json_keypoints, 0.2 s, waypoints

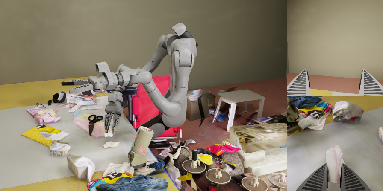R 166 299 68, 17 68 -71, 97 -25 0, 31. L 341 483 397, 90 43 0, 43 -90 0, 119. Base. Camera 89 1745 810, -7 -94 -34, -100 8 0
{"right": {"points": [144.9, 216.6, 153.5, 141.0, 304.8, 68.4, 190.1, 292.3, 68.2]}, "left": {"points": [232.9, 432.0, 397.2, 371.1, 420.6, 397.3, 311.7, 546.0, 397.7]}, "base": [0.0, 0.0, 0.000]}

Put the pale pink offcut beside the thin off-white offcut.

{"right": {"points": [142.5, 252.3, 145.4, 139.8, 340.7, 60.9, 186.0, 329.2, 60.7]}, "left": {"points": [232.8, 431.9, 397.4, 370.9, 420.6, 397.3, 311.5, 546.0, 397.8]}}
